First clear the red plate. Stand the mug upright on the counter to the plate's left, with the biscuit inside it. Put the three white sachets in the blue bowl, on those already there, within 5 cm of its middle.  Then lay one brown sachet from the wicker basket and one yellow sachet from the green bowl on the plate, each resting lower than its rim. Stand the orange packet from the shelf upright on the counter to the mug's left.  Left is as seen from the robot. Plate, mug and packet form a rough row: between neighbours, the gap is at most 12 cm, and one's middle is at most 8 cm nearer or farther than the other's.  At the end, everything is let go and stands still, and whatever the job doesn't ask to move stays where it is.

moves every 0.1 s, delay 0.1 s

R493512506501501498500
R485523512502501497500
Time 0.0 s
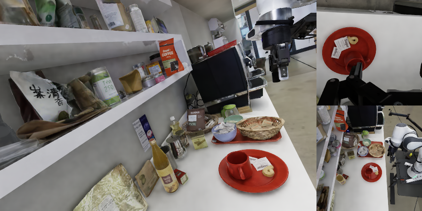C512 R591547377474594479463470412089e705467324

R479533518503502496500
R474540521504502494500
R472543522505502494500
R472542523505501493500
R471540524505501493500
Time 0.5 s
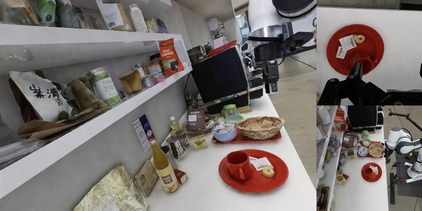C512 R585558382478596482460474412089e695462329

R471539525505502493500
R471538526505502494500
R471539526505502494500
R471539525505503493500
R471539525506503493500
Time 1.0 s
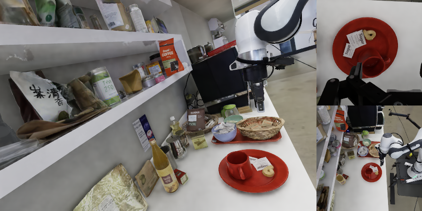C512 R576572390484598486457480412089e676457338

R470539525506503493500
R469540525506503493500
R470539525505503494500
R470540525505503494500
R470540525505502494500
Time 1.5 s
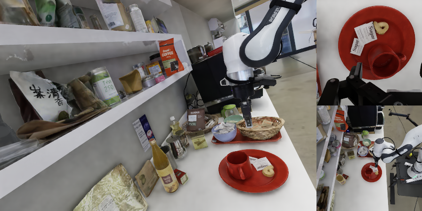C512 R568586397490599492453488413089e657458347

R471538524505502494500
R477530519504502495500
R479526516504502496500
R482521514504502497500
R484518513504502497500
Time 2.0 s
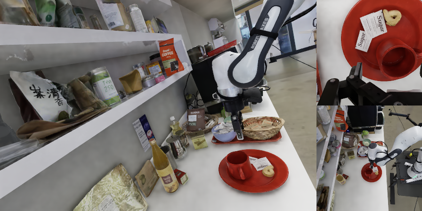C512 R560598404496600495451494413089e641462353

R486515512504502498500
R488513510503501498500
R490512509503501498500
R491510508503501499500
R492510508503501499500
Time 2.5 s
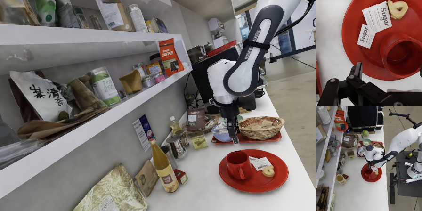C512 R556603407499600497450497413089e634465356

R492509507503501499500
R493509507503501499500
R494506506
R496504505
R497502504
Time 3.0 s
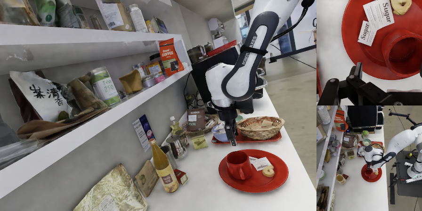C512 R555606408500600498450498414089e631467357

R498501503
R499501503
R499501502
R500501502
hold
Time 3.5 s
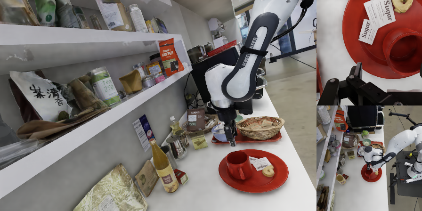C512 R554606409500600500449500414089e631468357

hold
hold
hold
hold
hold
R499507498499500500460
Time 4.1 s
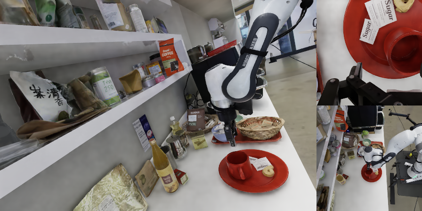C512 R554606409500600500449500414089e630468357

R499515497499500500460
R498522496499500500460
R497526495499500500469
R497526494499500500479
R496524494499501500490
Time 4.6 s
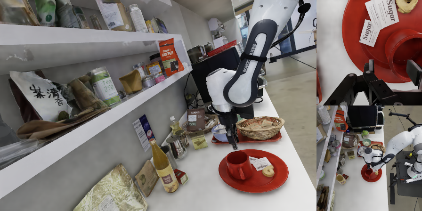C512 R554611409501600501449501414050e628470358

R496516495
R496514496
R496512497
R496511497
R496508496
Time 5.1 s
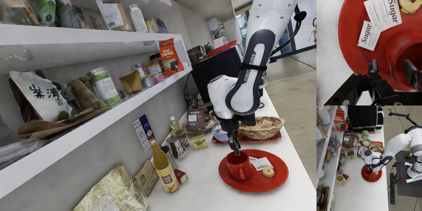C512 R554618408502600502450502414044e623473359

R496508496
R497509496498501502500
R497510496498501502500
R497511495497501502500
R498508495497501501500
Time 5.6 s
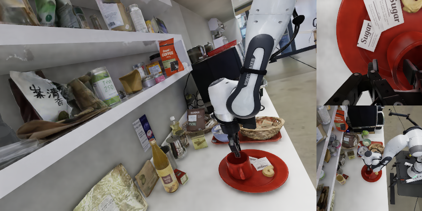C512 R554621409502600502450503414044e622474360

R498505496497501501500
R497502497497501502500
R497501497498501502500
R498500497498501502500
R499500498
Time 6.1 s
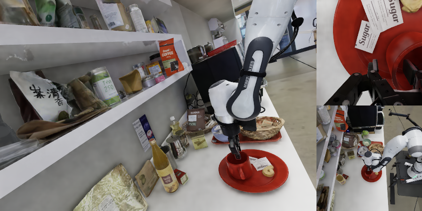C512 R554622408501600502449502414044e621475361

hold
hold
R501500500499499500460
R501500499500499500460
R500500499500500500460
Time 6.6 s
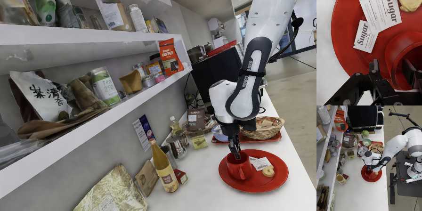C512 R553622408500600500449500414036e621475361

R500500499500500500470
R500500499500500500480
R501500499500500500490
R501500499500500500495
R501500499500500500495
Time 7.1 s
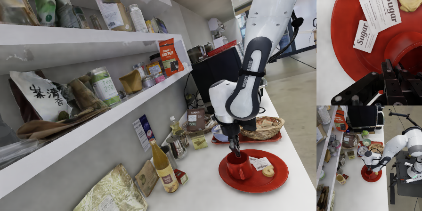C512 R553622408500600500449500414006e621475361

R501500499500500500495
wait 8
R500485499
R500471498
R493461484
R487454470
R484462459
R483473453
R484485454500501497495
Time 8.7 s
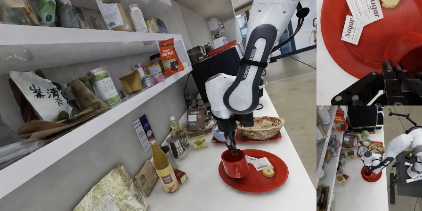C512 R547613400497600500450498413006e624471357

R490492467501502496495
R490495470501502496495
R488495470501502497495
R484495466501501497495
R486495472501501497495
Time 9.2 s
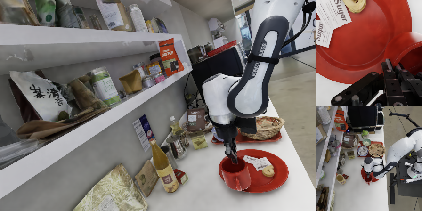C512 R541612385498600499450497414006e624470351

R483497471502501497495
R480498471502501497495
R477500469502501497495
R480501475502501497495
R483509482502501497495
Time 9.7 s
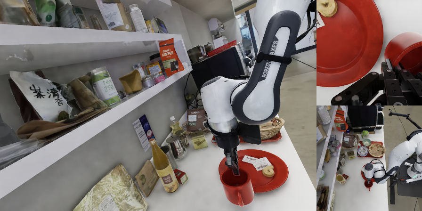C512 R535612371497600498450497413006e622471348

R487516490502502496495
R488519496502502497495
R489516500502501497495
R489515502503501498495
R489513504503501499495
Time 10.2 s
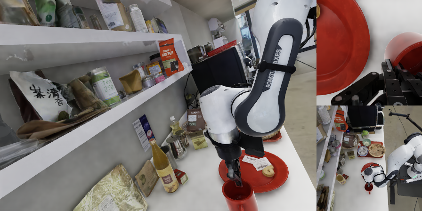C512 R533617365500600498450498414006e618473346

R490511504503501500495
R491511505
R491510505
R491509505
R491509504
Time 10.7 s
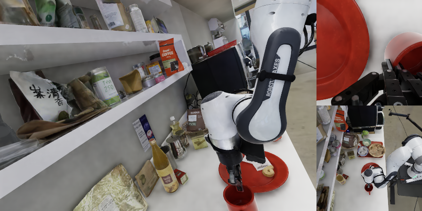C512 R533622365500600498450498414006e615476346

R491507504
R491504504
R491501504
R491501504
R491501504
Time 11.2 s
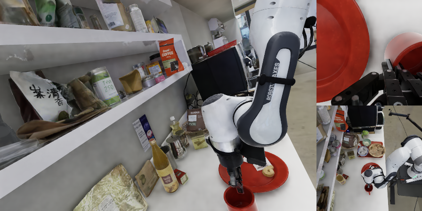C512 R532623365500600498450498414006e613477346

R492501504
R495501503
R498501502
hold
hold
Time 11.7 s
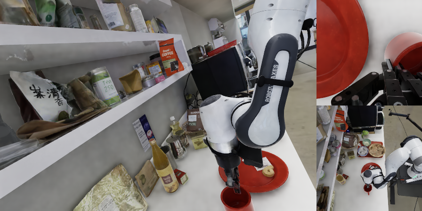C512 R530623366499600500449499414006e613478347

hold
hold
hold
hold
R501501501500500499540
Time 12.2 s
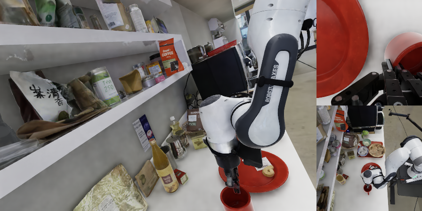C512 R530623366499600500449500414006e612478347

R501501501500500499540
R501501500500500499540
R501499500500500499540
R500497500500500500535
R500496500500500500525
